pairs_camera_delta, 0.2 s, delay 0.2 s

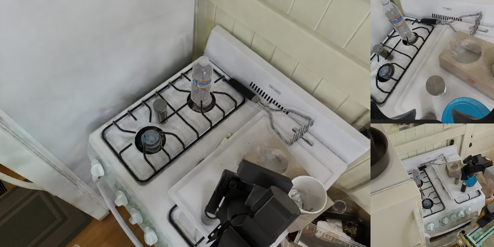R 102 175 620, 11 -29 95, 93 38 1, 64. Camera 815, 1 -47 -88

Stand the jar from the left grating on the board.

position x=-32 y=-49 z=-1 rotation rx=+0.5 ry=+1.6 rz=-2.2 grip=-1
